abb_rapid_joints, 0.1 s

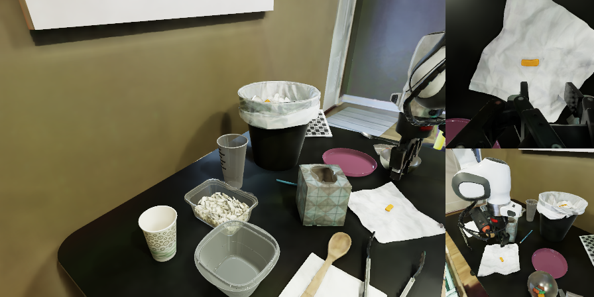R joints -3 1 -23 -164 4 165 -23, 314 -153 133, 0 2 -100, 13 99 2, 46. Camera 221 604 543, 63 -62 -46, -72 -69 -4
MoveAbsJ [-2.9,1.1,-23.0,-164.4,4.0,164.8,-23.2], vmax, fine, tool0;
g_MoveTo 46.0;

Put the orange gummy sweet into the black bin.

MoveAbsJ [-6.0,12.5,-15.7,-161.1,17.9,172.2,-34.0], vmax, fine, tool0;
g_MoveTo 45.7;
